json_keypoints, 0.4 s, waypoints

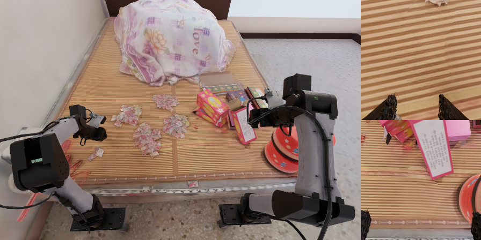R 273 -354 310, 47 -1 -88, 1 -100 2, 94. L 375 376 66, 37 -12 -92, -20 -98 5, 39. Camera -102 -9 801, 62 -4 -78, -3 -100 2
{"right": {"points": [217.1, -352.8, 416.0, 272.4, -297.4, 308.7, 273.5, -411.4, 310.9]}, "left": {"points": [330.5, 390.1, 177.2, 368.6, 347.0, 67.8, 380.4, 404.8, 65.1]}}

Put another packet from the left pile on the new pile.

{"right": {"points": [216.9, -352.7, 416.1, 272.3, -297.2, 308.9, 273.4, -411.1, 311.1]}, "left": {"points": [471.0, 376.7, 182.6, 522.9, 344.1, 75.4, 524.3, 402.7, 74.3]}}
